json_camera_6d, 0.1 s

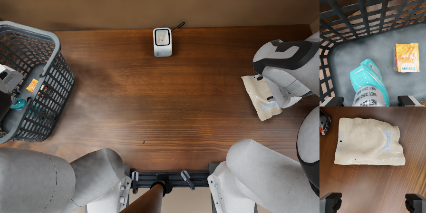R 405 -71 770, -13 36 93, 28 91 -31, 78. L -570 -27 763, 1 32 95, 50 -82 28, 59. Camera 896, -1 -32 -95
{"right": {"position": [0.405, -0.071, 0.770], "rotation": [0.950, -0.224, 0.216, 0.284, 0.907, -0.311], "gripper": 0.078}, "left": {"position": [-0.570, -0.027, 0.763], "rotation": [-0.867, -0.468, 0.172, 0.499, -0.822, 0.276], "gripper": 0.059}}

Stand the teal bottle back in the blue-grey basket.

{"right": {"position": [0.405, -0.071, 0.770], "rotation": [0.951, -0.223, 0.216, 0.283, 0.907, -0.312], "gripper": 0.078}, "left": {"position": [-0.570, -0.043, 0.718], "rotation": [-0.867, -0.468, 0.170, 0.498, -0.822, 0.276], "gripper": 0.066}}
